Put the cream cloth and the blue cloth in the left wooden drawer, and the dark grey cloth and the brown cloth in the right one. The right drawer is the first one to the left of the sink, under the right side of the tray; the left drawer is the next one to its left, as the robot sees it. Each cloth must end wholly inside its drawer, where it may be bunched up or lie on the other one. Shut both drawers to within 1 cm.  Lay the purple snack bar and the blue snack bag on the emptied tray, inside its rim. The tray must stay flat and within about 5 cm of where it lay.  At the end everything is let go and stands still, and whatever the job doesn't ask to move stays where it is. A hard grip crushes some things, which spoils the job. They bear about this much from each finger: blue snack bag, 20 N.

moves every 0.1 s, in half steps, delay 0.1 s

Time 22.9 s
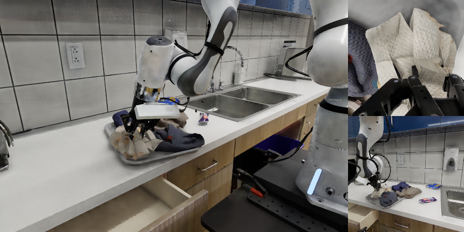C519 R466586435473593525413487452033e567450414

R536540504501502488468
R535540502501502488468
R535540502501502488490
R535540502501502488490
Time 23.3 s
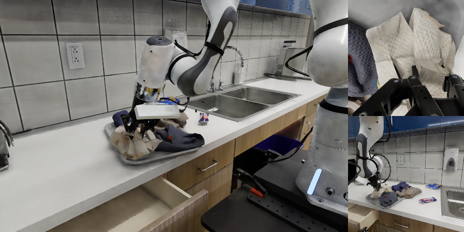C519 R466586435473593525413487452032e567450414

R535540502501502488490
R536538504501502488490
R536512504501502488490
R536486504501502488490
R535450502494500483490
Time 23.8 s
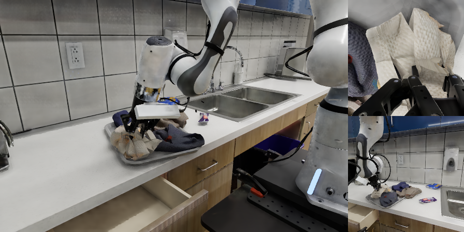C519 R466586435473593525413487453032e567449414

R537416501491498478490
R537398497483496471490
R539396493475494465475
R537400490468492460483
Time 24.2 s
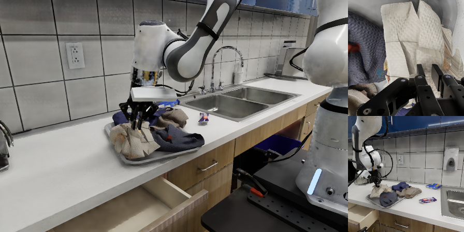C519 R467575436481597517411490456015e572446411

R528404488464492460490
R500500500500500500500
R500500500500500500500
R510524488
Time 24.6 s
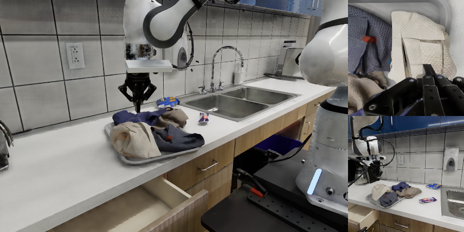C519 R468563439492599508410496457001e576443408

R513520486
R511512490
R509510491e499500498
R509510491e499500498
